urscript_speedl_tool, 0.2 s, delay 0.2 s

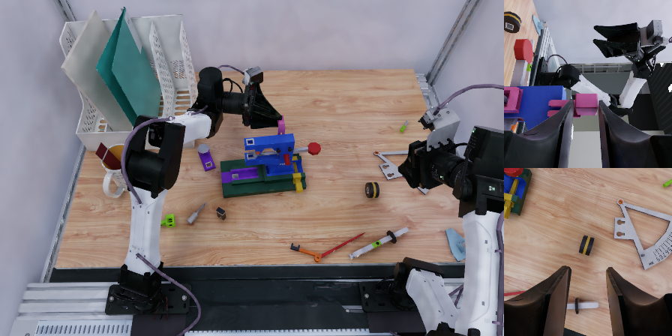R 345 679 431, -27 57 78, 93 -4 36, 33. L 58 711 595, 99 0 -13, -1 -100 -2, 19. Camera 920, -1 85 53, 100 1 0

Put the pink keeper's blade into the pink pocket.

speedl(in_tool([0.000, 0.000, 0.000, 0.00, 0.00, 0.00]), a=5) # right
rq_move(151) # right
speedl(in_tool([0.000, -0.026, -0.002, 0.00, 0.00, 0.00]), a=5) # left
rq_move(255) # left
